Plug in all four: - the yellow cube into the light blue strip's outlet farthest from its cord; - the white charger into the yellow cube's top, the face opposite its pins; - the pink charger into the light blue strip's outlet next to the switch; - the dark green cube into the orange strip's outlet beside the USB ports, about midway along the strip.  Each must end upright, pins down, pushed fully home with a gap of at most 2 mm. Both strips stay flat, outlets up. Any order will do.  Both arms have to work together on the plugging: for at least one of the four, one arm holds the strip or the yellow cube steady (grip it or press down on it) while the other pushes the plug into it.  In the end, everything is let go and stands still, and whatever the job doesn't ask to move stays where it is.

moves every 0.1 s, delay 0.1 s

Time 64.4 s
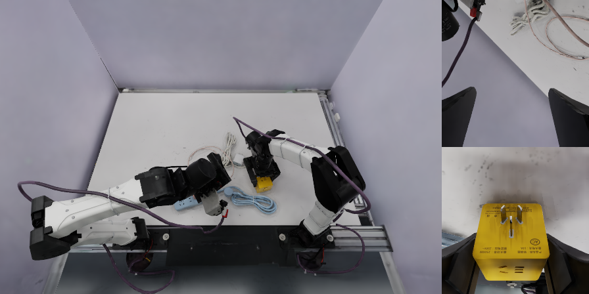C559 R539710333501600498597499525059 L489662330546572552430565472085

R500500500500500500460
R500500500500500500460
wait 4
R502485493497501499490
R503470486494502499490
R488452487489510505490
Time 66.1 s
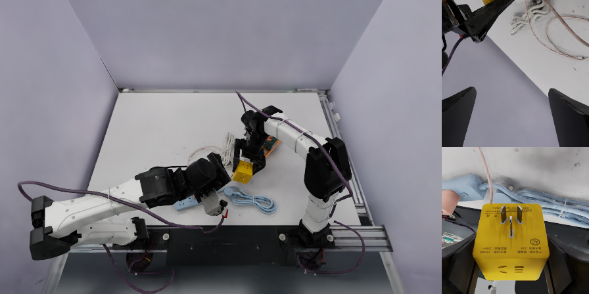C559 R515688336466591475593528477059 L489662330546572552430565472085

R442455512474534525490
R451461512479528521490
R459467510483522518490
R473476505488514513490
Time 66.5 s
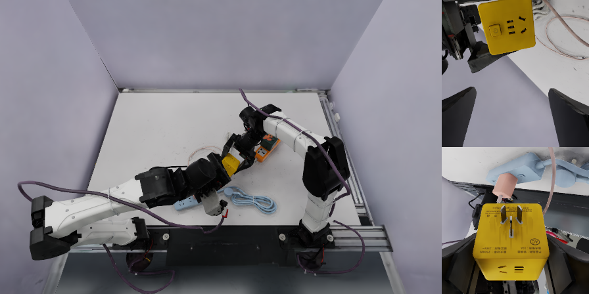C559 R502680338444577471576535445059 L489662330546572552430565472085

R483482500492509510490
R490485498495505507490
R493484498497503507490
R494482498498501507490
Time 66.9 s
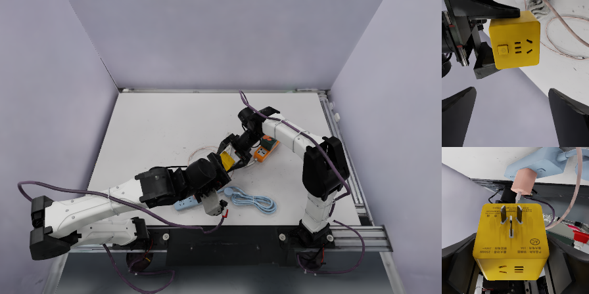C559 R498679339438573471569533436059 L489662330546572552430565472085

R495482498499501507490
R496482497499500506490
R497484498500500505490
R498486498501500504490
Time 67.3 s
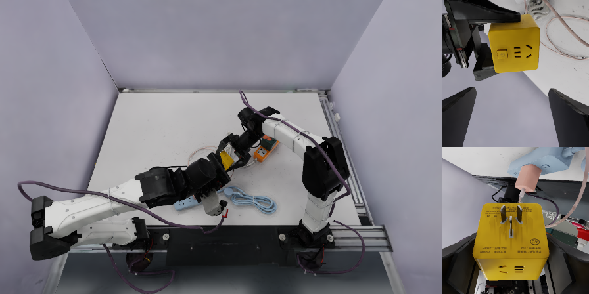C559 R497678339436571471567534434059 L489662330546572552430565472085

R499488499501500503490
R500492500
R500497501
hold
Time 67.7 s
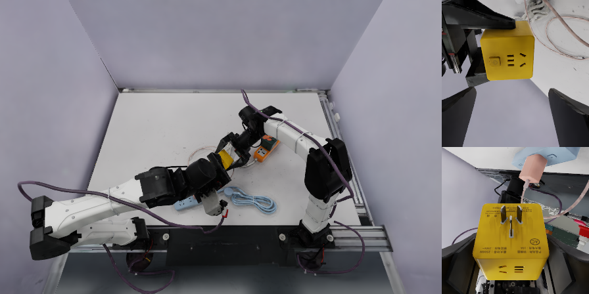C559 R496675338433568471566537434059 L489662330546572552430565472085

R500501502
R500501502
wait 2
R500502501
R500502501
R500503500
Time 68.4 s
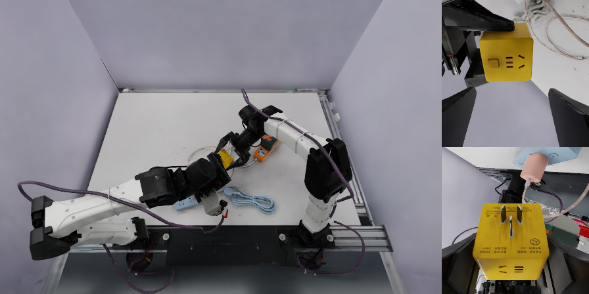C559 R496674338433568471566537435059 L489662330546572552430565472085

R500503501
R500503501 L506500504501502497500
R500503501 L512500509502503494500
R500503501 L514505513503502493500
R500503501 L514512515502501494500
R501503501 L511520516
R501503500 L511522516
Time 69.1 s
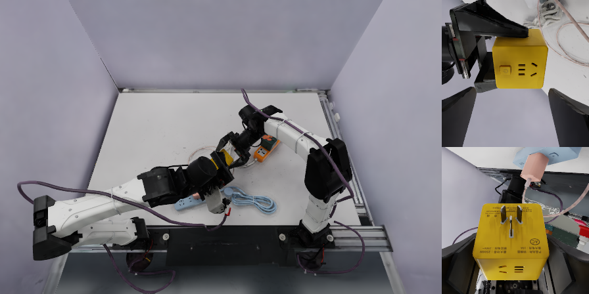C559 R496674339433568471566537435059 L493663332551568552433570475085

R501503500 L511521516
R500503500 L511520515
R500503500 L510521515500500500500
R500502500 L510521515
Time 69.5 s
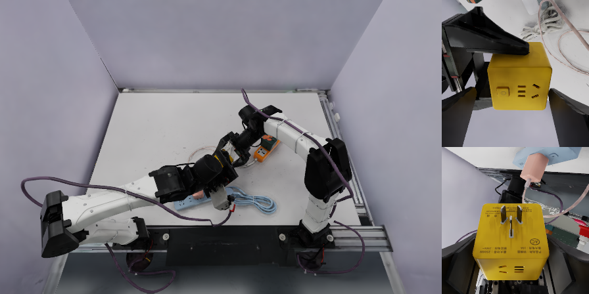C559 R496674339433568471566537435059 L497667335552568552433570475085

L506520512
L502518509500499501500
L498513506500499501490
L497509505500499501490
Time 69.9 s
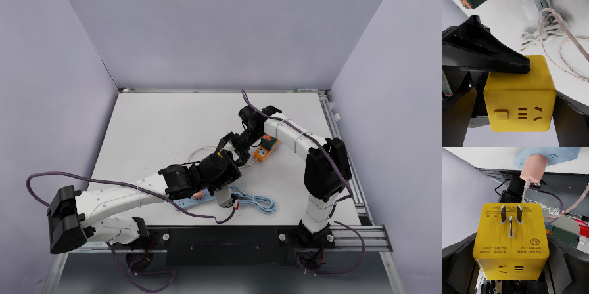C559 R496674339433569471566537434059 L500672338551569552432569475084

L496508504499499501487
L496506504500499500493
L497506504500499499495
L498504505
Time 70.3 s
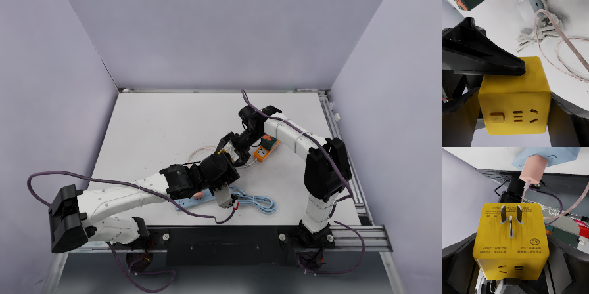C559 R496675339433569471566537434059 L499673338550570551431568475070

L498503504
L498502502
L499502500500500500460
L499502499500500501460
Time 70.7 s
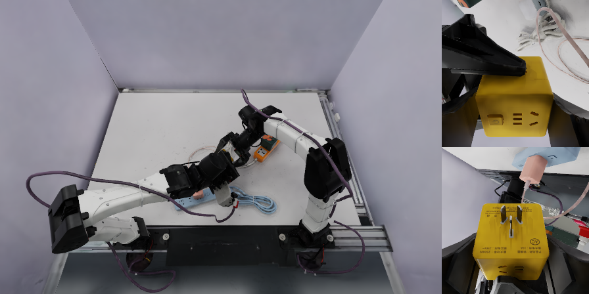C559 R496675339433569471566536434059 L499674340550569552432569474065

L501498500500500499460
L501498499500500500460
L501498499500500500460
L501498499
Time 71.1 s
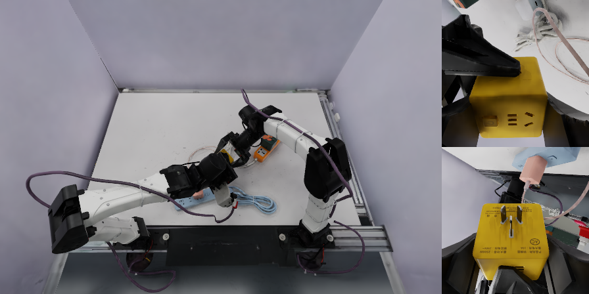C559 R496675339433569471566536434059 L499675339550569552432568474060

L501498499
L501498500
L500498500
L500498500
L500498500
L500498500
L500498501
L500498501
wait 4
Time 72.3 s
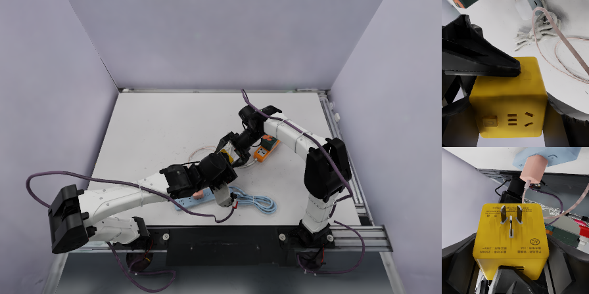C559 R496675339433569471566537434059 L499675339550570552432568474060

R501500500500500500516
R501501500500500500516
R501501500500500500516
hold
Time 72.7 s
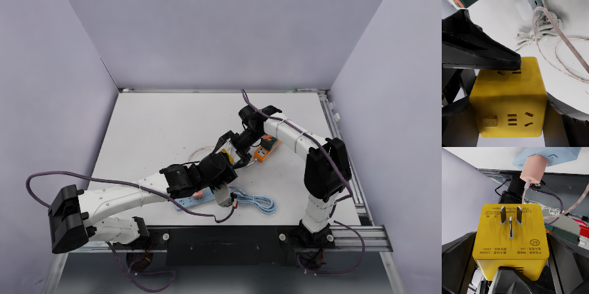C559 R496675339433569471566537434073 L499674339550570552432568474060

hold
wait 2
R513493499499499498500 L484508492494493501490
R526486498498497496500 L467516484488487502490
R539484509504497489500 L457505475480477500490
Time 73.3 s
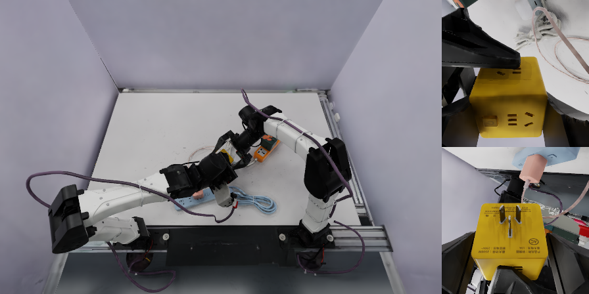C559 R496675339433569471566536434074 L499674339550570551432568474060

R549484525510498484500 L451489470475469498490
R544507534518499474484 L449480467471462498490
R536531536522499467484 L451477465469460497490
R529551532522498461488 L449490463467459498490
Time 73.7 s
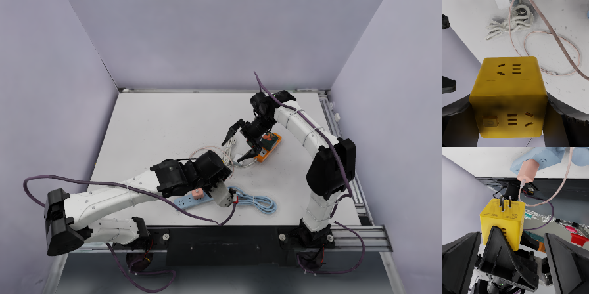C559 R507667346441578480570537439065 L489669333541579546445562443060

R527555533523498459500 L448504460465459499490
R526551538526497459500 L451518460464460499490
R527547544529498460500 L455524462464460498490
R527544546530498461500 L458533464464461497490
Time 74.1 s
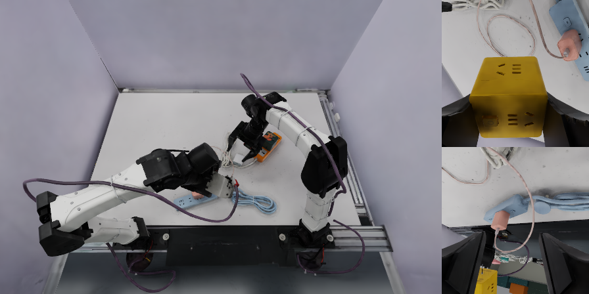C559 R513681350472596493582520447059 L479665325531588536474544414060

R527543546531499461500 L462536464465462496490
R523543538524499467500 L462545464466463496490
R520543529518500473500 L461552464467465496490
R517536521510501482500 L467551470475473498490
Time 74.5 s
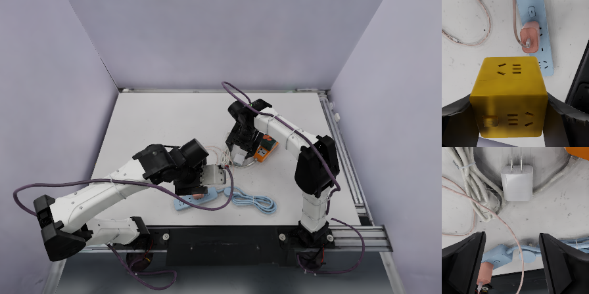C559 R516690358498599513589508455059 L471673320527594522505521402060

R515528515506502488500 L476547478482481498490
R513517512505502492500 L487535483489490499490
R511512509504502493500 L491527487492494500490
R511510508503502493500 L494516489495496500490
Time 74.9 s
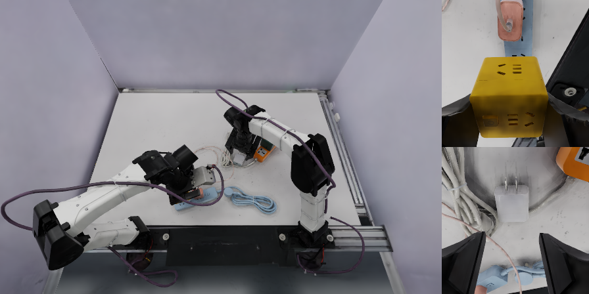C559 R517698360507598518590502456059 L462687315523597509527502404060

R511509508503502493500 L494510490496497500490
R511508508503502493500 L493508489496497501490
R511508508503502493500 L492507489495497501490
R511508508503502493500 L492508488495497502490
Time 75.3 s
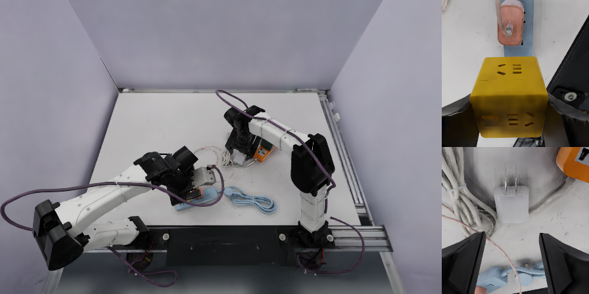C559 R517698360507598518590501456059 L462689315524597509528502404060

R510508507503501494500 L491508488495498502490
R508507506502501495500 L492507489495498502490
R506504504502501497500 L494503492496499501490
R503501503 L496501495497499501490
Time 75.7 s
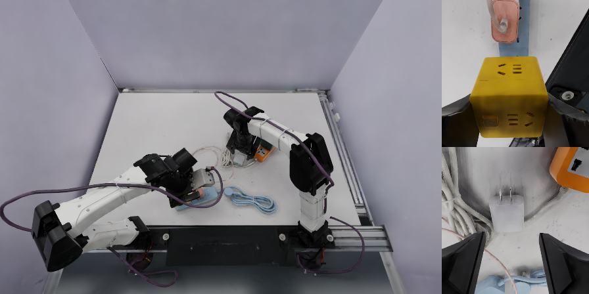C559 R519700361512597520590498456059 L461690313523597507530500404060

L497501496
L498501497
L498501499
L499500499
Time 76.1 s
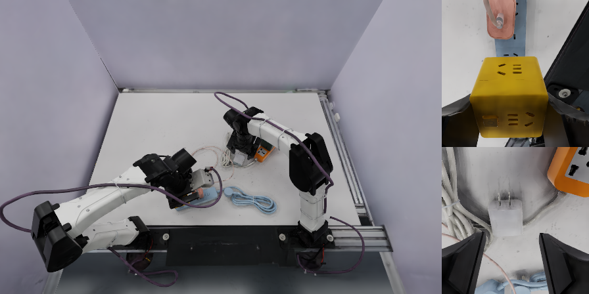C559 R520700362514597521589497455059 L460691312523597505531498405060

hold
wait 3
L500506502
L500512503
L500516503
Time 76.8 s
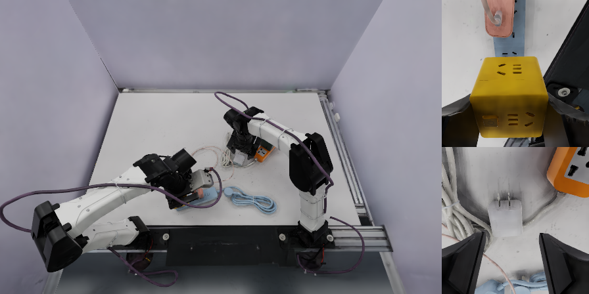C559 R520700362514597521589497455059 L459691311522597504531497405060

L502516505
L505510507502501498490
L506505507503501498490
L506501507503501498490
